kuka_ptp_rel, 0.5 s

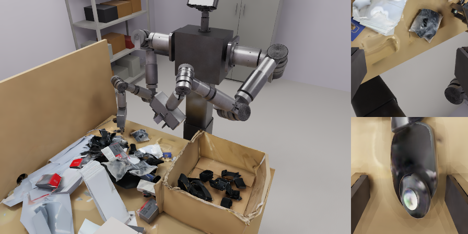R joints 110 -101 -71 -111 -23 120 30, 347 -364 14, 6 -8 -99, -84 -54 -1, 42. L joints -150 -105 126 -71 -63 107 -54, 494 5 294, -26 -52 -82, -10 -83 55, 49. Camera 1281 507 957, -73 -39 -56, -47 88 0

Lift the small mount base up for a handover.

R: PTP_REL {A1 -0.21, A2 0.74, A3 -0.73, A4 -0.08, A5 0.77, A6 0.26, A7 1.08}
R: GRIP(40.7)
L: GRIP(48.8)
